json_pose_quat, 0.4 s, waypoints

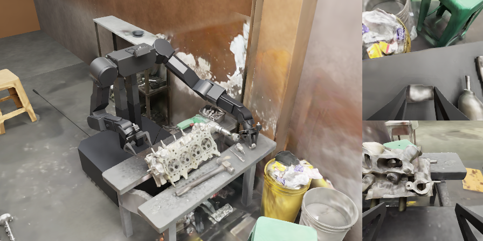R 371 -232 117, 93 -1 -38, -2 -100 -2, 99. L 671 323 35, 60 -18 -78, -19 -98 8, 36. Camera 1494 -986 1219, -61 56 -56, 67 74 0
{"right": {"position": [0.371, -0.232, 0.117], "rotation": [0.003, -0.830, 0.013, -0.557], "gripper": 0.099}, "left": {"position": [0.671, 0.323, 0.035], "rotation": [0.070, 0.940, -0.076, 0.324], "gripper": 0.036}}

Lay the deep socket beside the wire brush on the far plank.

{"left": {"position": [0.673, 0.316, 0.027], "rotation": [0.070, 0.943, -0.079, 0.316], "gripper": 0.023}}
